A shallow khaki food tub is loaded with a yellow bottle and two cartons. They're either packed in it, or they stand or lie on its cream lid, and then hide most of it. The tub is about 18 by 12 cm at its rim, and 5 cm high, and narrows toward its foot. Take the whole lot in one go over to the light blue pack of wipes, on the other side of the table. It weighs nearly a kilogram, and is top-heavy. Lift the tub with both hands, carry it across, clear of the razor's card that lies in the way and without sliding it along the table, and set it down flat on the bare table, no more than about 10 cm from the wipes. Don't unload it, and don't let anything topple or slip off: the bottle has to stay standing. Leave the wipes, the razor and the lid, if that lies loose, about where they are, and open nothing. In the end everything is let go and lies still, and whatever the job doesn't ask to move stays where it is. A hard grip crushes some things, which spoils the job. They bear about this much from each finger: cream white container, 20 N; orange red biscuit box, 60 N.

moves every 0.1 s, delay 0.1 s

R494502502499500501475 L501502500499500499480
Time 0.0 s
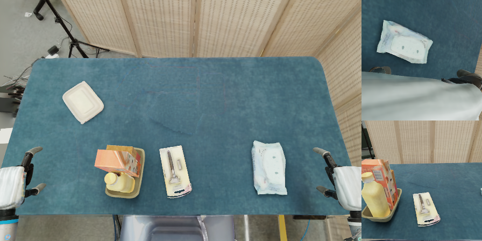C568 R600658273465585540477451584106e613587197 L396658275518584552509446584101e377595200

R488504504498500502475 L502503501498501498480
R477506508496500503490 L504507501496501497491
R470508511495501504500 L505509502495502497500
R475506509497501504500 L504508501496502497500
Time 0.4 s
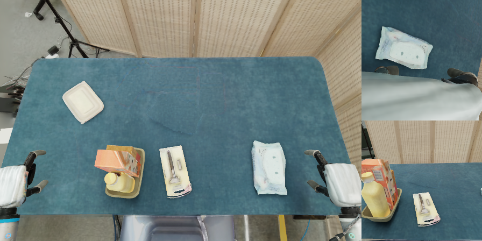C568 R593660275463585537479454586081e613587199 L397660275521585548508449586083e377594201

R476506508496501504500 L504508501496501497500
R470508509495501504500 L504510501495501496500
R463508510495500506500 L506510502494502496500
R478506505497500504500 L503506502496502498500
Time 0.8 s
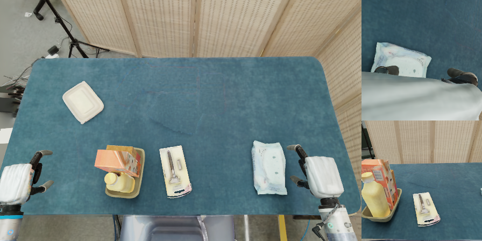C568 R582662279459585533482458589081e613589203 L399664275527587542507454589083e377593203

R479505505497501504500 L503506502497502498500
R472507506495501504500 L503509501496501497500
R461508507494500506500 L504511502494502496500
R476506505496501504500 L503507501496501497500
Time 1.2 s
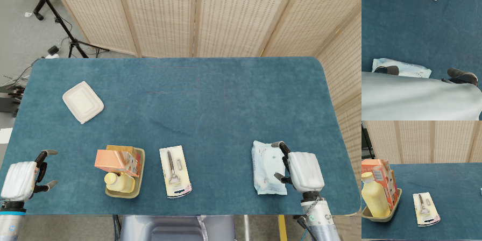C568 R571665281455585528485462591081e612593206 L401667276532587537507459591083e377592205

R476506504497501504500 L502507502496501498500
R471508504496501504500 L504510502495502497500
R461507504495500506500 L505511502495502496500
R476505503496501504500 L502507501497501498500
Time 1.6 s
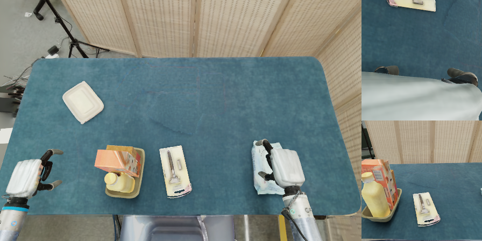C568 R560668283451584524488467593081e610600211 L403670277537588530508465593083e377590207

R475505503496501505500 L502508501496501498500
R470507503495501505500 L504510502495502496500
R461507502495500506500 L504511502494502496500
R476505502497501504500 L502507501496502498500
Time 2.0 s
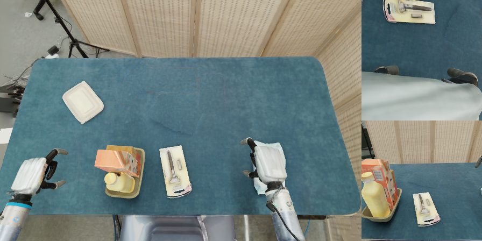C568 R549670284447582519490472595081e607607217 L405673277542587524508470595083e377590210

R475506501496501504500 L502507501497502498500
R470507501495501504500 L504509502496502497500
R461508500495500506500 L506511502494502496500
R476505501497501504500 L504507501496501497500
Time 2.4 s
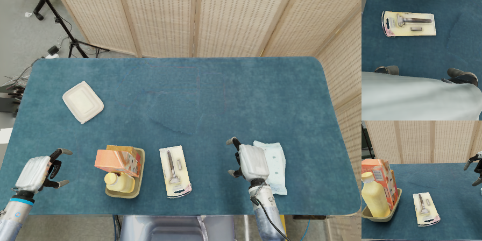C568 R537673285442580515493477597081e601615223 L407676278547587518509475596083e378589212

R476506500496501503500 L502507501496501498500
R470507500495501503500 L504509502495502497500
R461509499495500505500 L505511502495502496500
R476506500497501504500 L502507501497502498500
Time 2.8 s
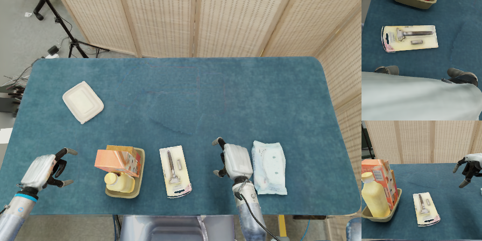C568 R526676285438578511495482598081e593623228 L408680279551585512510481598083e378589215

R476506499496501504500 L504508501496502498500
R471508499495501504500 L506509502495502497500
R462509497494500505500 L506510502495502496500
R476506498496500503500 L504507500497502497500
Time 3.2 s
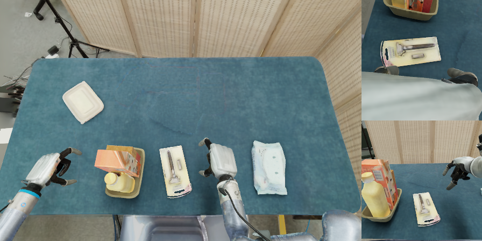C568 R515678285434575507497488599081e585629232 L410683279555583505511486598083e379589217

R476507498497500503500 L505507500496502498500
R471510498496501503500 L507509501495502497500
R462510495494500505500 L507510502495502496500
R475506497496500504500 L504507500497502497500
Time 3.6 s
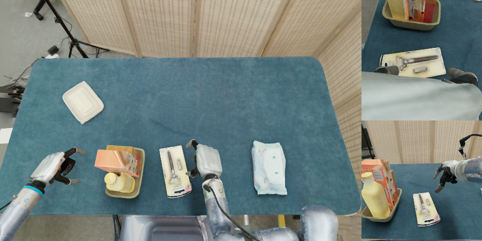C568 R504682285431572504498493600081e575634234 L412686280560580499512491599083e380590220

R476507496496501503500 L505507500496502498500
R471511496495501504500e473503510 L507508500495502497500
R463512493494500505500e469501512 L509509501495503496500
R477508496497500502500 L505507500496502498500
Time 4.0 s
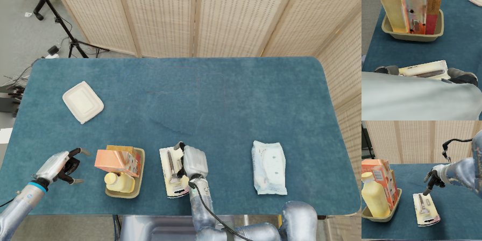C568 R493685284426568500500499600081e566636236 L415689280563577493514497599083e381591222

R478507495497500503500 L505506500497502498500
R479509496497500503500 L506505500497501497500
R477509494496500503500e481494510 L506505499497502498500
R482507496497500502500e482490514 L505504499497502498500
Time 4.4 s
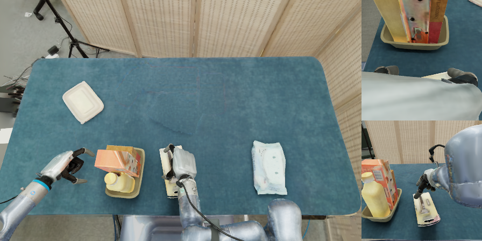C568 R484689282424564498501504600081e559637237 L417691280566574489516501599083e382592224

R487506497498499500500 L503504500498501499500
R492504498 L503503500498501499500
R491504497499500502500 L503502500
R492504497e491490510 L502502500
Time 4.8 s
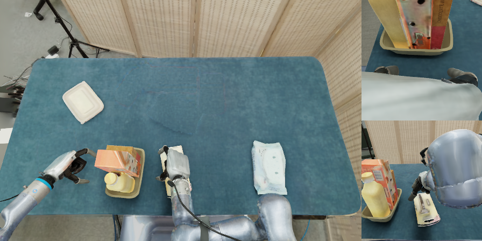C568 R479691281423563496500506600081e554635241 L418692280568572485518503598083e382592226

R493504498499500501500e490487513 L502502499499501499500
R495504499 L502502500
R495504499499500500500 L502502500499501500500
R494504497 L502502499
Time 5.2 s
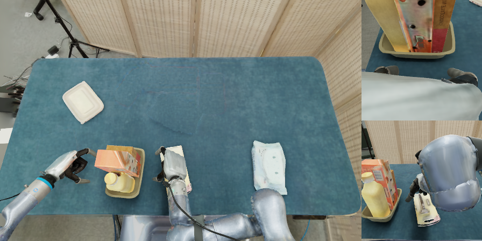C568 R476692281422562496501507600081e551632244 L419692280568571484518504598083e383593226

R495502497e494492507
R498500499e496492507
hold
hold
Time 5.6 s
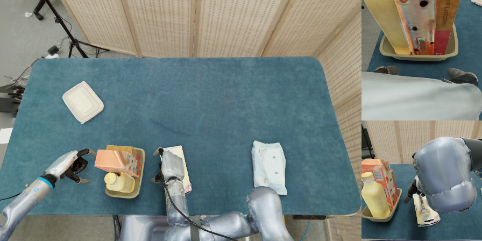C568 R474693280421561495500508600081e548631245 L419693280568571484519505598082e383593226

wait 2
R496507498 L506506500
R491513496 L511513499
R486517493 L514516499
R484518494e480497501 L514517500
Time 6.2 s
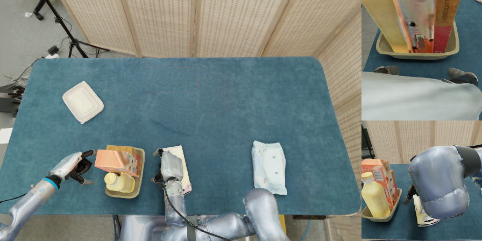C568 R473696280421562496501508600081e546632244 L423696279568571483520505598082e383596227

R483515495e478493503 L515515500
R483512496 L516512499
R484508497 L513507500
R486505498 L512504499
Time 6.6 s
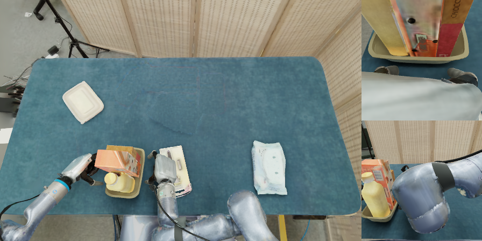C568 R467701280421562496501508600081e538631243 L429702279568572483520505598082e385602227

R487502498 L510501500
R489501497 L510500499
R489501497 L509499499
R488500496 L510499498
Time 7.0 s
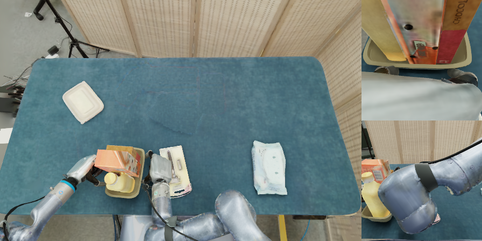C568 R464702280422562497502508600081e532628244 L432702278567572484519505598082e385603227

R489499496 L510499498
R491498496499498502500 L509498497
R492496497499498502500 L509497497
R492493496499498502500e493487506 L509493497
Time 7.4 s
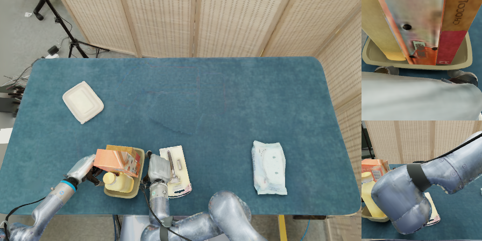C568 R463703280423563497502508600081e529625245 L432702278567572485517505598082e385603227

R492490497500498502500e491484507 L509490497
R492488499501498502500 L509489499
R492489499 L509490500
R493492500 L509493500
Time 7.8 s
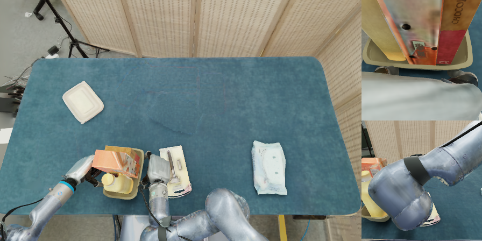C568 R463701279423563496502509600081e527622247 L432700278567572484517506598082e384601227

R493494500e496493502 L509495500
R493495500e496494502 L510496500
R493496500 L510496500
R493496500 L510496500
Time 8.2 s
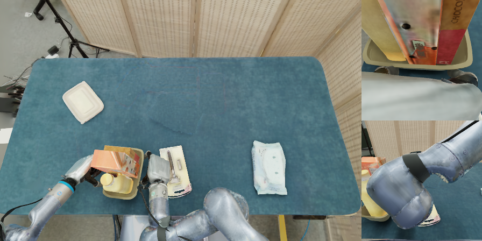C568 R463700279422563496502509600081e526620247 L432700278567573484517506598082e384600227

R493496500 L510496500
R493496500 L510496500
R493496500 L510496500
R493493500 L510493501500501497500
R492490500 L510489501
R495485500 L513485502
R497482500e499484508 L516483502501500498500
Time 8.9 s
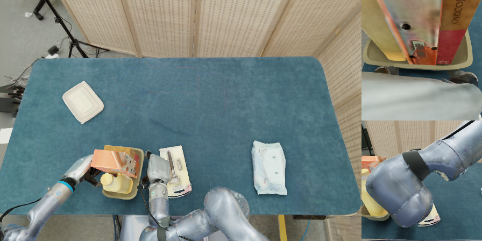C568 R463698279422563496502509600081e527619248 L432698277567572484517506598082e384599227

R504482502e503481511 L523482504
R508482503 L528481506
R515485504 L534482508501501497500
R518487504 L536484508501501497500
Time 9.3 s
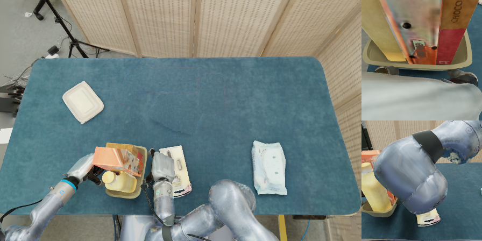C568 R468693280423563496502509600081e529613252 L437694278566573484517507598082e384596229

R521491505 L539488508501500496500
R522493505 L540490508501500496500
R523495504 L541492508501500497500
R522496505500498502500 L541493508
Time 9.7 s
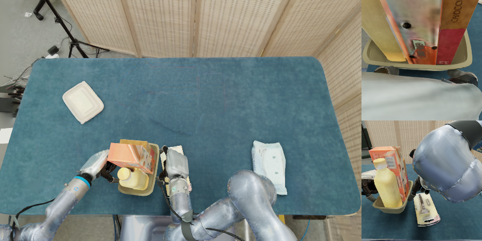C568 R480691282423563496502509600081e539610256 L449692280567573484517506598082e388598234

R522496504500497502500 L542494507500499497500
R521496504500497503500 L542494506500499497500
R521497503500497503500 L542493506501500496500
R520497503500497503500 L542493506501500496500
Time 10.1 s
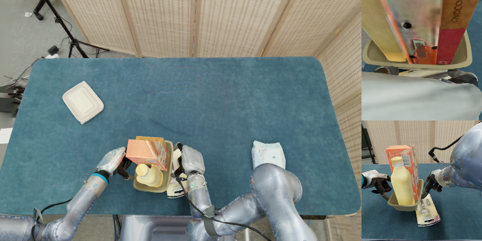C568 R493691285423563496501508600081e550606257 L462692283567573485515506599082e394603241

R520497502500497502500 L542494505500500497500
R520497502500497502500 L542493504500499497500
R520497501499496503500 L542493504501499497500
R520497501499496503500 L543493504501500497500
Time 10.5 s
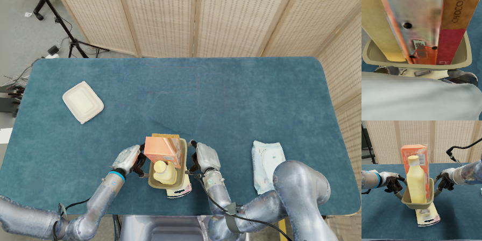C568 R506691287423564495500508600081e560603257 L474692285567573486513507599082e403609247

R519497501500496503500 L542493504501500497500
R518497500500496503500 L542493503501499497500
R518497499499496503500 L542494503500499497500
R518497499499496503500 L542494503500500496500
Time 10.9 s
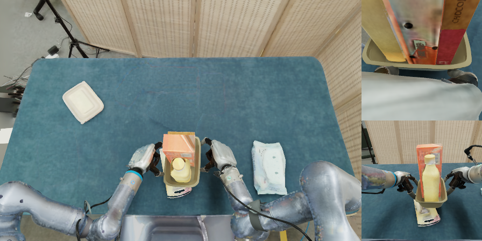C568 R518691289423564494498508600081e571598255 L487692286567573488511506599082e414615251

R518497499499495503500e528491488 L541493503501500496500
R518498499499495503500e528491487 L541492503501500497500
R519498498499496503500 L541492503
R519498498499496502500 L541493503501500497500
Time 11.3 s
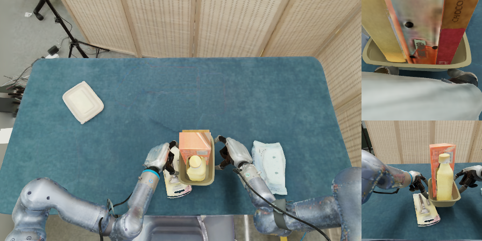C568 R531690291423563492496508600081e582593250 L500692287568573489509507599082e425619253

R518500497499496502500 L541495502501500497500
R518502497499496502500 L540496502
R517506496499496502500 L539499502501501497500
R516509496499497502500 L537502502501501497500
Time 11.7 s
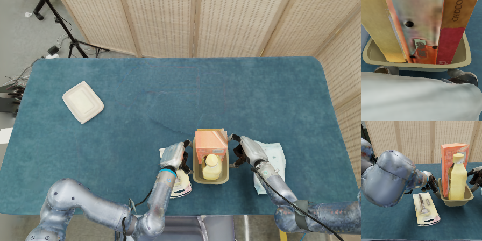C568 R544691292423563491495508600081e589591246 L513693288568573490508506600082e437623253

R512514495499497502500 L533506501500501497500e529501499
R507515495499497502500 L528508501e527499499
R498511494498497502500 L520504500
R493511493498497502500 L515504499
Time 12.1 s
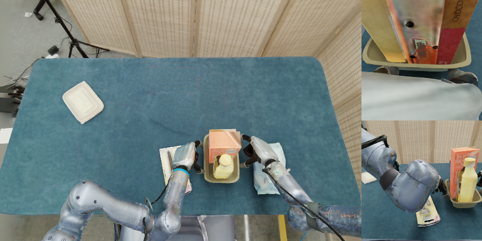C568 R553695293423563492495507600081e593593242 L522697289568572490507506600082e447624252

R491512494499497502500 L514505501
R491511493499497502500 L513503500
R489509493498497503500 L511501500501502498500e511495502
R487509493498498503500 L510500501502502498500e512493503
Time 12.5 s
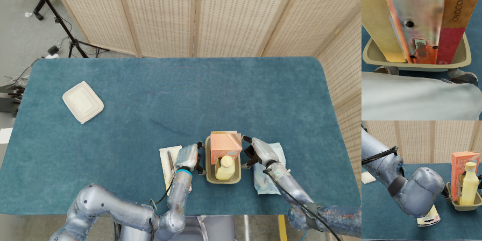C568 R555699293423564491494507600081e594596241 L524701289568572490507507600082e450626250

R486508493498498502500 L509500500501502498500
R486507493499497502500 L508500500
R487508493499497503500 L507502500
R486507493498498503500 L505501499
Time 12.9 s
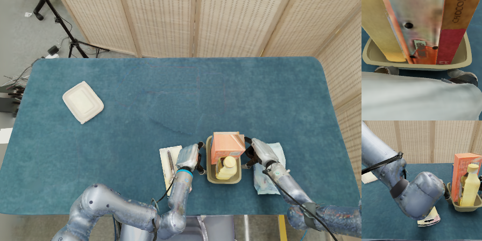C568 R555701293424564491494507600081e594598241 L525703289569572490508506600082e453624251

R486506493498498503500 L504502498e508495502
R486506494498498503500 L504504498e510494501
R486504494499498503500 L504503498
R487503494499498503500 L505501497
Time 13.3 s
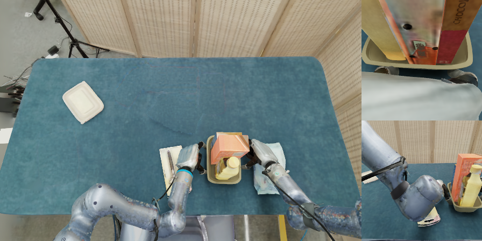C568 R555703293423564491495508600081e593600241 L525704289570571491508505600082e455623251

R488502494499497503500 L506500497
R488502494498497502500 L506500498
R488502494498498502500 L506499497
R488502494498498502500 L506499497
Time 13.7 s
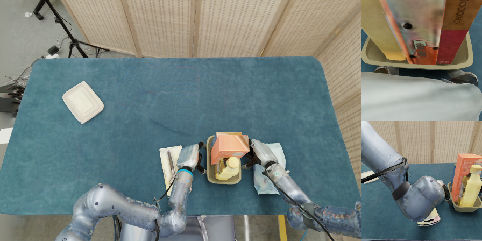C568 R555703293423563491494507600081e594601240 L525704290569572491508505600082e455623251

R488502494499498502500 L505499497
R488502494499498502500 L505499497
R488502494498498502500 L505499497
R488502494498498502500 L505499497
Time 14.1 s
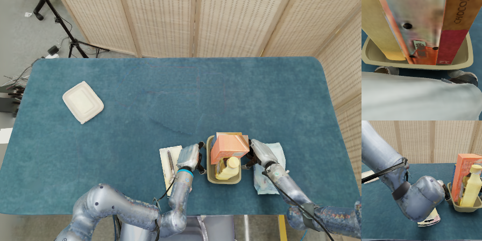C568 R555703293423563491494507600081e594601240 L525704290569572491508505600082e455623251

R488502494498498502500 L505499497
R488501494499498502500 L505499497
R495500495499498502521 L499498497500501499520
R502500495498498502521 L493497498500501499520
R507497498499498501512 L491495499500501499512
R512493501 L488495503
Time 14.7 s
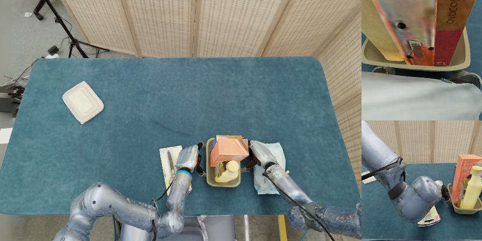C568 R555703292422561488492509599095e594600240 L524704288570571489510506599095e453623252

R511491501 L487493504
R511490500 L487490503e494487509
R510483499 L486481503e493481511
R511476498 L485475502
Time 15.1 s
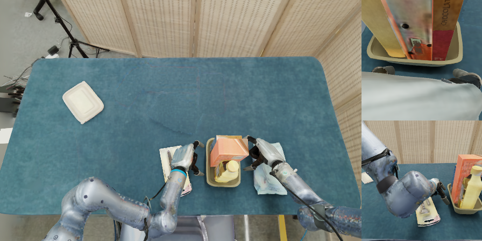C568 R559699292422561488492508599095e596595239 L520700288570570489510506599096e450619254

R512469497 L485467501
R513466495 L486463497
R513464492 L487460496
R511463492 L488460495
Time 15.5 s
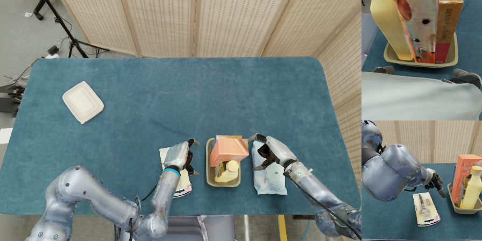C568 R564686290422561488492508599095e599583236 L515687287570571489510506599096e445610259

R508468493 L491465496
R506474495 L493472498
R504487496 L496484500
R502496499 L497494501
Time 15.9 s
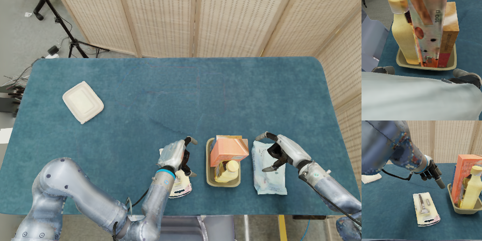C568 R567674288422561488492508599095e599572231 L512675285570571489510505599096e442603261

hold
hold
hold
hold
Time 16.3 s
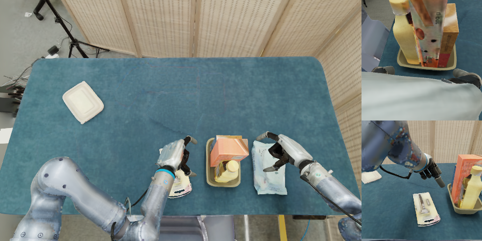C568 R567674288422561488492508599095e599571231 L512674285570571489510505599096e442602262

hold
hold
hold
hold
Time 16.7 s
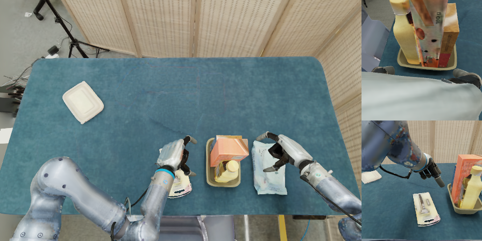C568 R567674288422561488491509599095e599571231 L511674285570571490509505599096e442602262

hold
hold
hold
hold
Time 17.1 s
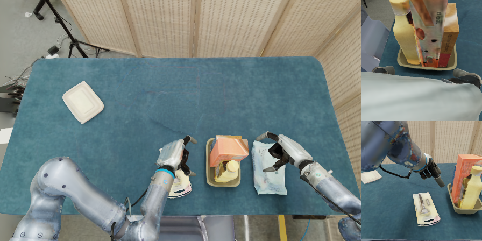C568 R567674288422561488491509599095e599571231 L511674285570571490509505599096e442602262

hold
hold
hold
hold
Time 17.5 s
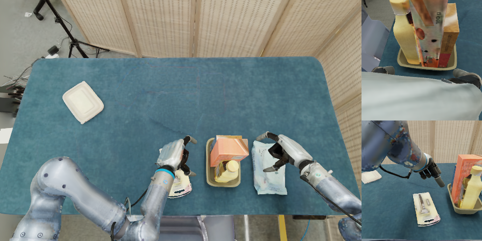C568 R567674288422561488491509599095e599571231 L511674285570571490509505599096e442602262

done
